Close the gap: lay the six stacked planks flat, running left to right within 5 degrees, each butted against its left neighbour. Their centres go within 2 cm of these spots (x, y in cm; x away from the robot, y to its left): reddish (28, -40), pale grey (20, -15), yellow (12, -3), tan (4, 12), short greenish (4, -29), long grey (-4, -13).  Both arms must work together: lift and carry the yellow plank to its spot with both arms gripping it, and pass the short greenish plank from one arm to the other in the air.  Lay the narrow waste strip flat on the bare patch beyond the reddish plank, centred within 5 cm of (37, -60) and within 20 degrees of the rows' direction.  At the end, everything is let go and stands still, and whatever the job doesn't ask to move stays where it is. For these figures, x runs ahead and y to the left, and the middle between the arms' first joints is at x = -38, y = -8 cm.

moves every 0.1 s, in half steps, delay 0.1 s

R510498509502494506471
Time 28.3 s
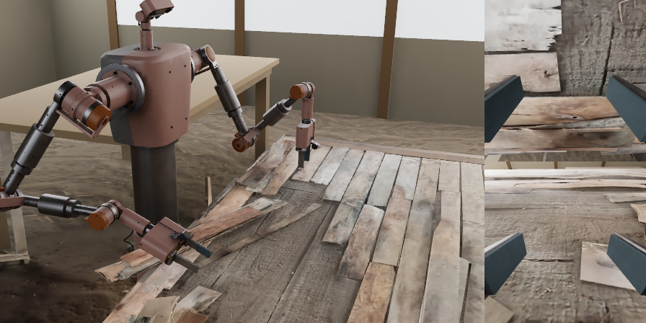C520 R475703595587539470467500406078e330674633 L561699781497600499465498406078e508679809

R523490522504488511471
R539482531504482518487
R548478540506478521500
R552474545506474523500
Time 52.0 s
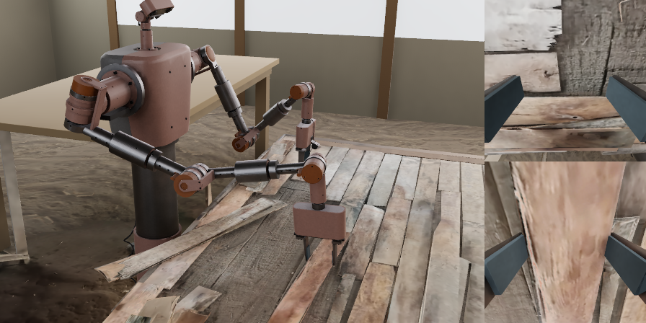C520 R557710606508600500592493461071e470647615 L561699781497600499465498406078e508679809

R494526502499490504490e503496508
R496510501e501498504
hold
hold
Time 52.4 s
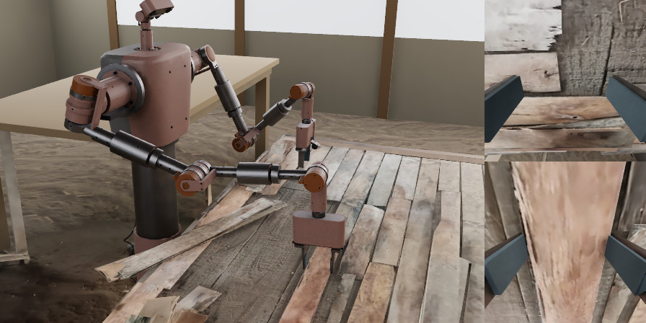C520 R556715606504600500594496467071e471646617 L561699781497600499465498406078e508679809

hold
hold
R504504499
R507506495
R505508496
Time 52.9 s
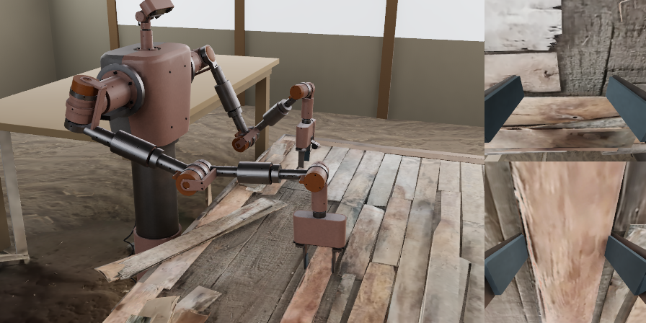C520 R557715606505600500594495467071e472645617 L561699781497600499465498406078e508679809

R502512499
R500510500
R500508500
R500508500
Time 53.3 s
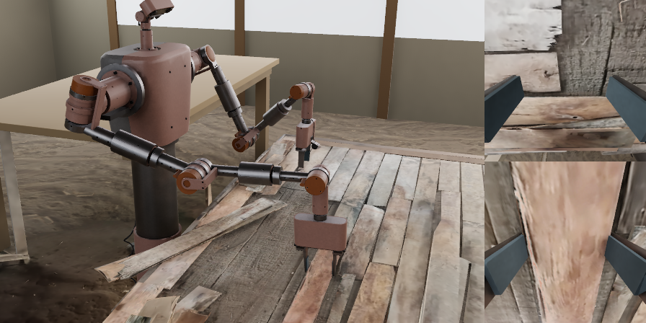C520 R557717606505600500594495467071e472644617 L561699781497600499465498406078e508679809

R500508500
R500508500
R500510500
R499508498
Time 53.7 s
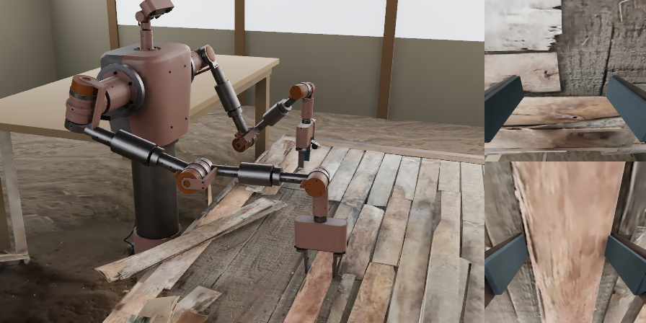C520 R558718606505600499594495467071e472644617 L561699781497600499465498406078e508679809

R500500500
R500500500
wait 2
R501500504
R503498508
R501498504500500500514
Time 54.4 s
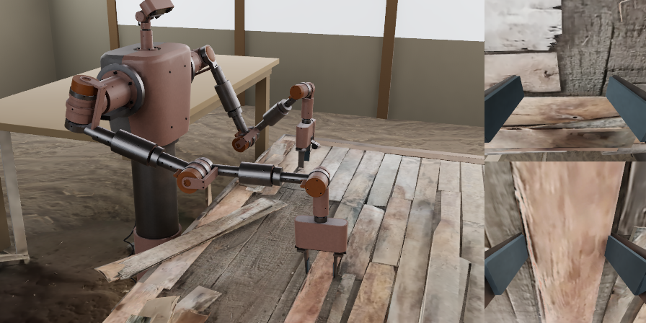C520 R558718606505600499594495467071e472643617 L561699781497600499465498406078e508679809

R500500500500500500508
R500500500500500500506
hold
hold
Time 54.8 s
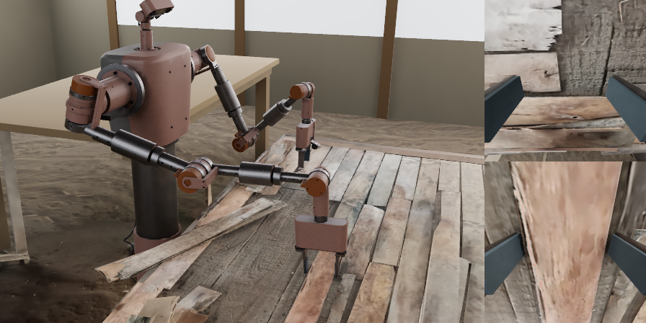C520 R558718606505600499594495467080e472643617 L561699781497600499465498406078e508679809

hold
R500478500
R500456500
R487438507500502500500
R477430513
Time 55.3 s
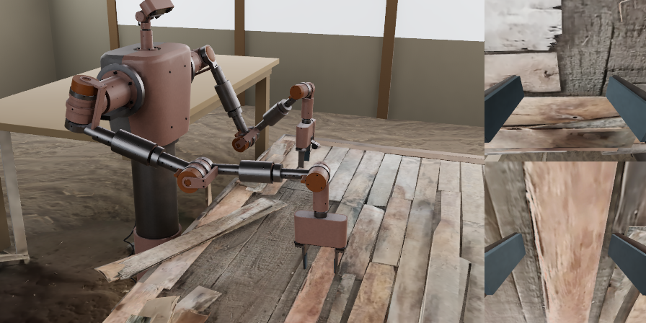C520 R557711607504600499594496467080e471646618 L561699781497600499465498406078e508679809

R449436525500506500500
R428440536500510500500
R421446541500510500500
R425448540500508500500
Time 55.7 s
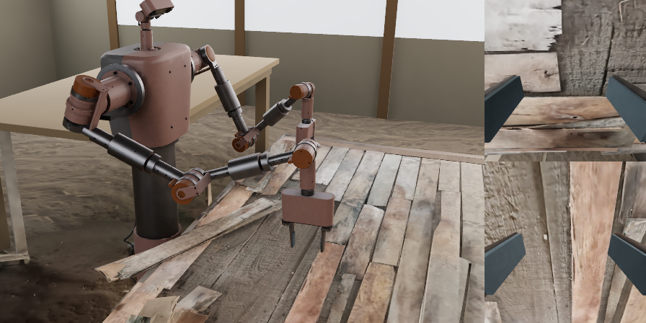C520 R546699612504600500592496462080e467653620 L561699781497600499465498406078e508679809

R441458530501506502500
R453466523500506500500
R477482513
R493496505e497504491
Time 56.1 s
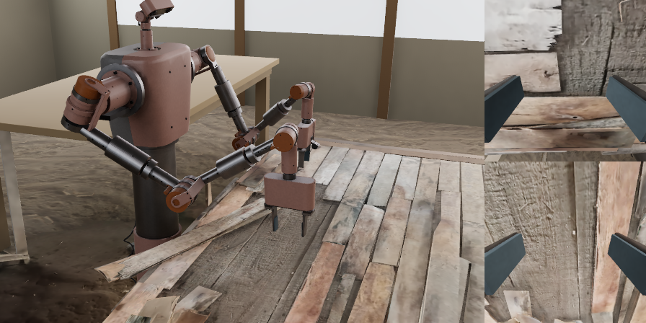C520 R535690618504600500590496457080e463660622 L561699781497600499465498406078e508679809

Re500500489
hold
hold
hold
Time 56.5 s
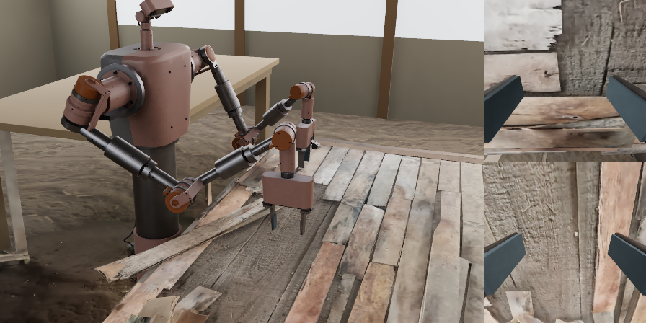C520 R534691619504600500590496457080e462660622 L561699781497600499465498406078e508679809

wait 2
Re499500498
R501496502501504497500e497502492
R501490502500510494500e493508486
R499488504499512490500e486512479
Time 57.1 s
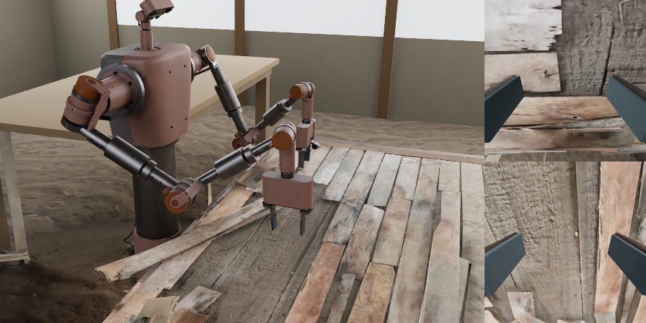C520 R535690619505600500589496455080e462661621 L561699781497600499465498406078e508679809

R495486510497514486500e482516474
R489488517497514486500e476520468
R483490525499514485500e475520465
R474494533499514485500e471522460
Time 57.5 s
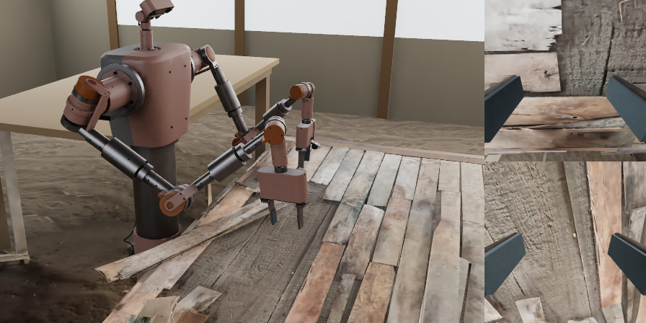C520 R534687622514599498582487444080e458664615 L561699781497600499465498406078e508679809

R460502544500510487500e466522457
R446510551501508491500e463522456
R432520558502506495500e460520455
R416532562504504499500e458520453
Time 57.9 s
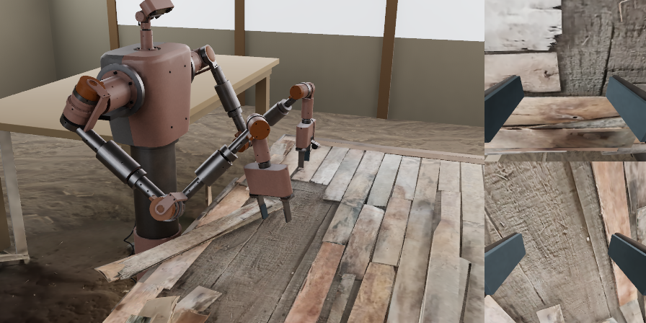C520 R523688633523597499574482435080e451668606 L561699781497600499465498406078e508679809

R401540563506502504500e456518454
R387546559505502509500e457516456
R375550553504500511500e457514456
R368552547503498514500e458512460
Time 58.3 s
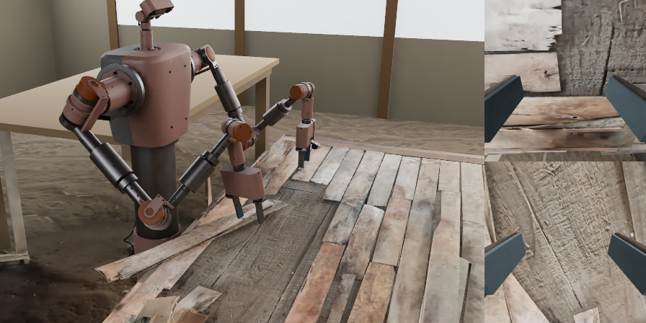C520 R505695645519598502572487432080e443671598 L561699781497600499465498406078e508679809

R367550537502498516500e459510464
R372542529500498519500e466506470
R384536520500498517500e470504475
R403528514501500515500e473504478
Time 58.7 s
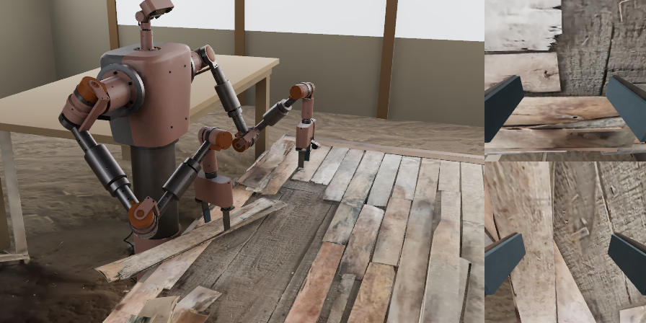C520 R476705653507600504573498431080e435673591 L561699781497600499465498406078e508679809

R426520507500500511500e479502484
R455512504498498507500e490500491
R481506500e497500497
R496502499
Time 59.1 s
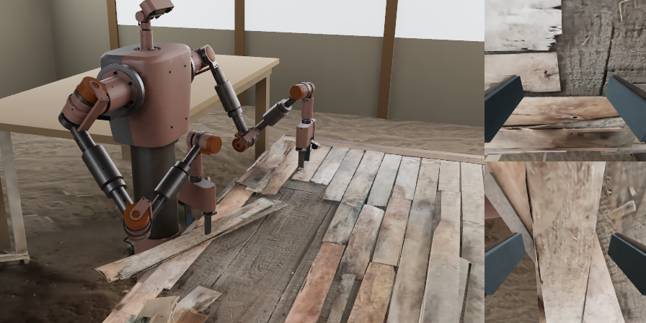C520 R466707654502600504573501431080e432674589 L561699781497600499465498406078e508679809

hold
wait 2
R498508501e495502498
R499522503e488506496
R497526503500498500500e486506497
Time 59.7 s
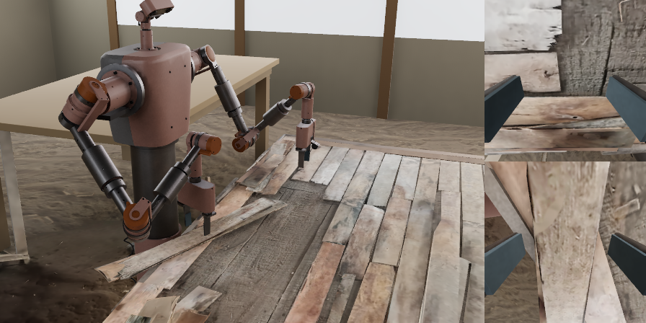C520 R466709654501600504573502432080e432674588 L561699781497600499465498406078e508679809

R496516499e490504497
R497504499
hold
hold
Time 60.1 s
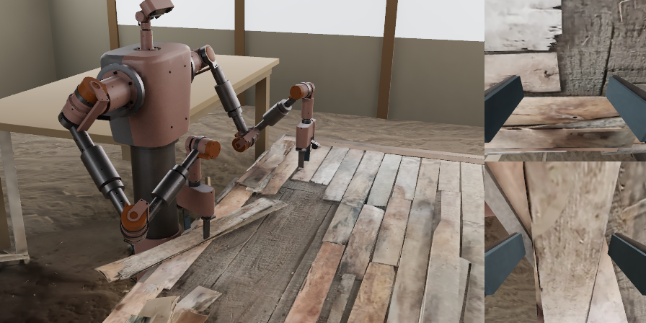C520 R465711654501600504574501433080e430674588 L561699781497600499465498406078e508679809

hold
R504502499
R505500496
R503504497
R500510500
R500512500
R500512500
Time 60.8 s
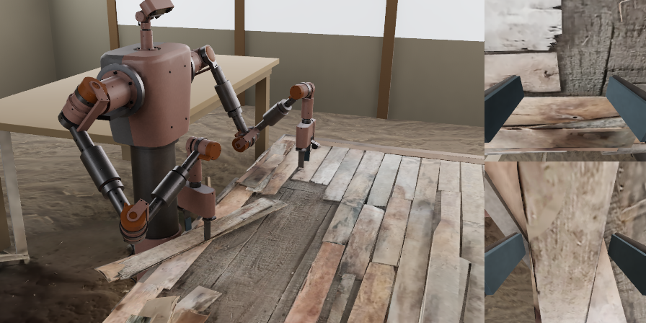C520 R466713654502600504574501433080e430675588 L561699781497600499465498406078e508679809

R500508500
R498506501
hold
hold
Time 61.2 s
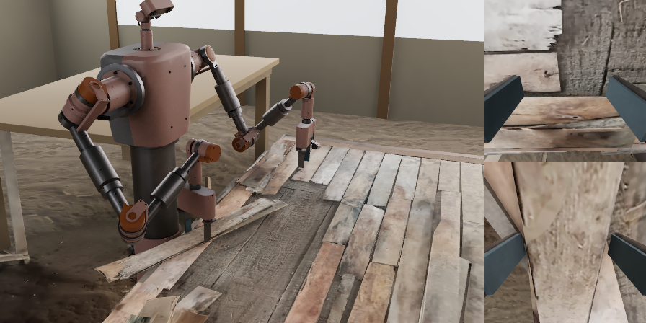C520 R466714654501600504574501432080e429675587 L561699781497600499465498406078e508679809

R500500500500500500460
R500500500500500500460
R500500500500500500460
R500500500500500500460
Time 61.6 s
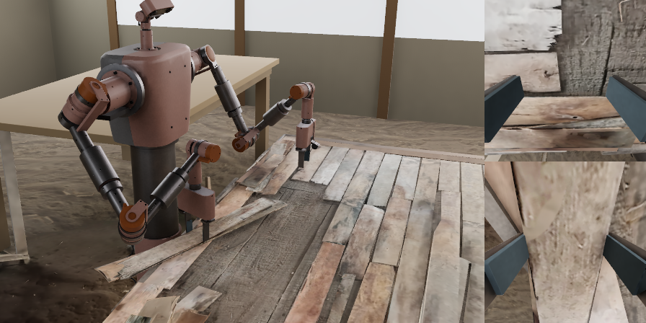C520 R466714654501600504574501432069e429675587 L561699781497600499465498406078e508679809

R500500500500500500460
R502480499
R502462499
R525452498500496500490e534490518
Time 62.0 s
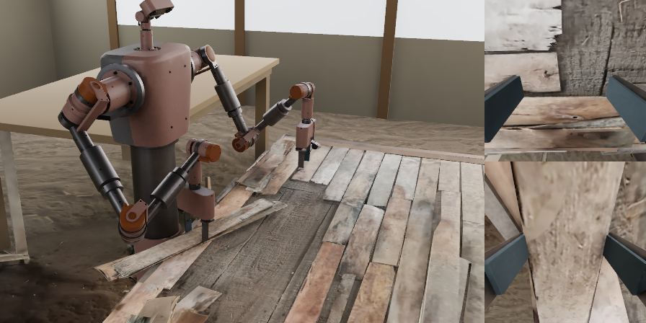C520 R465712653500600503573502432069e430674588 L561699781497600499465498406078e508679809

R544448499499494498490e547482519
R565446498499494498490
R577446496497490497490
R583446496497490497490
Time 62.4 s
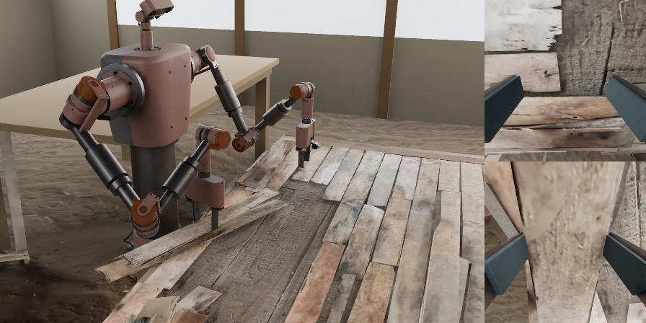C520 R475702653501600502577500436069e439670591 L561699781497600499465498406078e508679809

R582446496499490496490
R577450496499492496490e550470527
R571452496499492496490e543476531
R558462501
